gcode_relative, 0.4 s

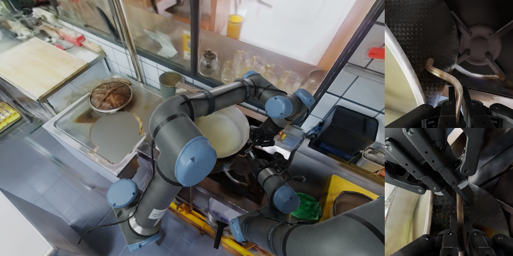R 437 -25 194, 64 62 -45, -1 -58 -81, 9. L 475 -31 194, -32 31 -89, 2 -94 -33, 9. Camera -88 -62 1006, 50 31 -81, 53 -85 0

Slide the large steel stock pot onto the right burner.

T1 G91 G1 X0.0 Y-2.6 Z-0.6 A0.0 B0.0 C0.0 S0.0
T2 G91 G1 X-0.1 Y-2.5 Z-0.7 A0.0 B0.0 C0.0 S0.0
